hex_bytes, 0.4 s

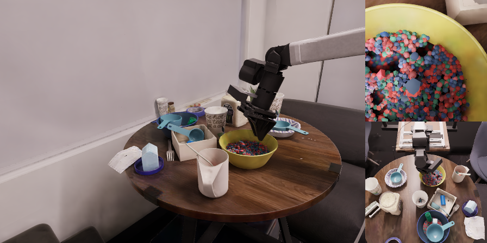R 224 320 621, -38 93 -1, -11 -3 99, 28. Camera 391, -3 38 93, 100 8 0

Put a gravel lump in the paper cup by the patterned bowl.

8058047FC8008008009F8
